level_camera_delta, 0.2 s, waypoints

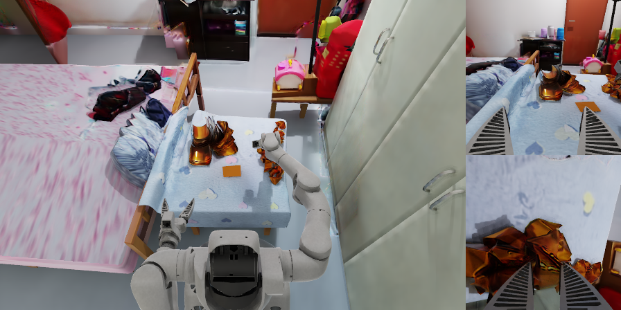R 190 1312 936, 12 86 49, -9 -49 87, 45. L -270 1139 516, 2 35 94, 100 -2 -1, 119. Camera 1381, -2 83 56, 100 2 0

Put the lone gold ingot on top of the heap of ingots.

R500500500500500500516
